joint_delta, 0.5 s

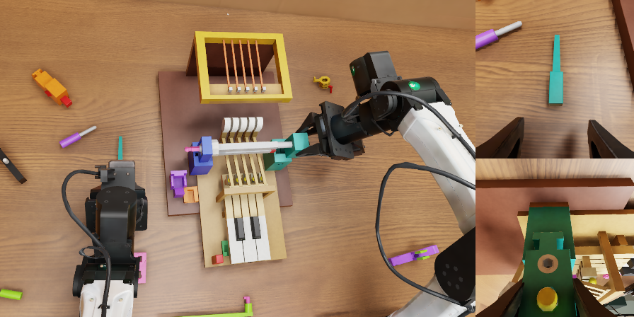R joints 9 115 96 -68 -30 98, 378 -104 135, -3 50 -87, -100 -4 1, 34. L joints -3 77 18 14 -3 -3, 314 236 49, 71 1 -71, 1 -100 0, 49. Camera 140 206 860, 27 -23 -93, -6 -97 23

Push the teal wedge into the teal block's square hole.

R507496494508499507466 L500500500500500500501
